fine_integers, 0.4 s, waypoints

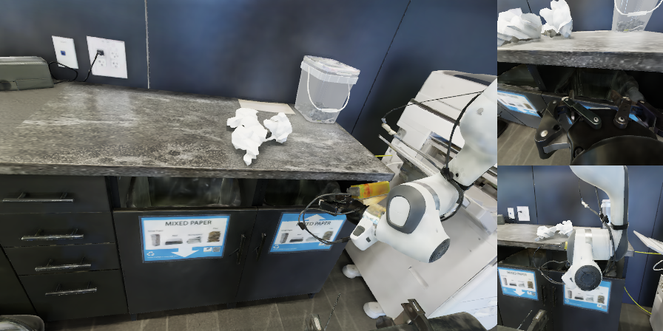R 605 -95 -86, 91 26 -32, 25 -97 -5, 85. Camera 35 376 408, 81 -25 -54, -19 -97 17
60550,-9482,-8575,-23968,-2607,-17006,8477

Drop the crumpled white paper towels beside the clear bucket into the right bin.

56337,-9577,-6016,-24235,-3470,-16647,8476
